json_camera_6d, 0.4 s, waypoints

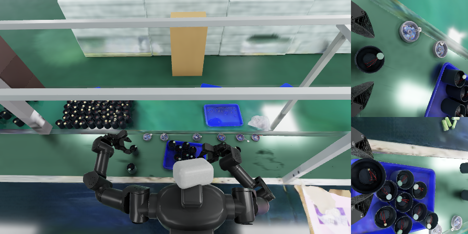R 177 315 1334, -54 45 71, 6 -82 57, 63. L -339 234 1460, 55 31 77, 33 77 -54, 82. Camera 1420, -3 -57 -82
{"right": {"position": [0.177, 0.315, 1.334], "rotation": [-0.842, -0.350, -0.410, 0.064, -0.820, 0.568], "gripper": 0.063}, "left": {"position": [-0.339, 0.234, 1.460], "rotation": [0.767, -0.556, -0.321, 0.330, 0.771, -0.545], "gripper": 0.082}}

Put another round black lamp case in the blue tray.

{"right": {"position": [0.177, 0.335, 1.364], "rotation": [-0.843, -0.349, -0.410, 0.062, -0.820, 0.570], "gripper": 0.022}, "left": {"position": [-0.338, 0.245, 1.475], "rotation": [0.767, -0.555, -0.321, 0.329, 0.771, -0.546], "gripper": 0.082}}
